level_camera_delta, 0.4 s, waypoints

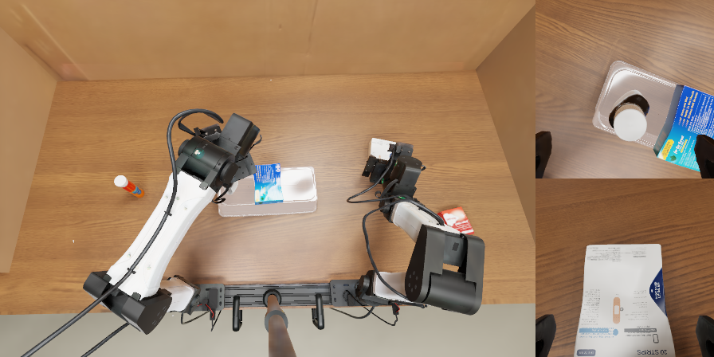R 368 836 337, 18 62 76, 97 0 -23, 94. L -108 658 241, -13 94 31, 92 0 39, 95. Camera 912, 0 95 32, 100 0 0

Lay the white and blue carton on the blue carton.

R507545537498498500501 L359512493511552498501
